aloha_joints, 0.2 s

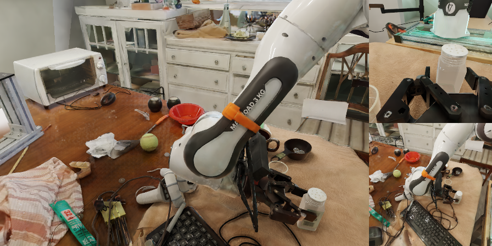R joints -8 51 23 -100 -17 71 9, 327 52 67, -91 -31 -27, -33 94 0, 65. Camera 371 526 523, 46 -73 -51, -85 -52 -2
[-0.142, 0.896, 0.407, -1.741, -0.298, 1.246, 0.166, 0.74]

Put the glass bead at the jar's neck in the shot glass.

[-0.134, 0.898, 0.408, -1.714, -0.294, 1.223, 0.171, 0.73]
